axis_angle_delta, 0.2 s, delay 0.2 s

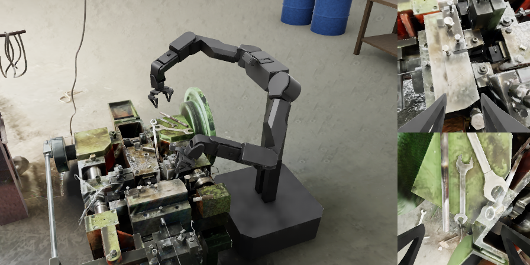R 504 -285 124, -8 15 -99, 86 52 0, 99. L 575 294 105, 61 -12 -78, -19 -98 0, 45. Camera 871 1506 1155, -26 -78 -56, -95 32 0

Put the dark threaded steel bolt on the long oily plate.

right position: 0.0 0.0 0.0; rotation: -0.66 0.45 -0.60 0.1; gripper: 10.0
left position: -4.1 4.2 -1.8; rotation: -0.18 -0.05 0.98 2.9; gripper: 4.6
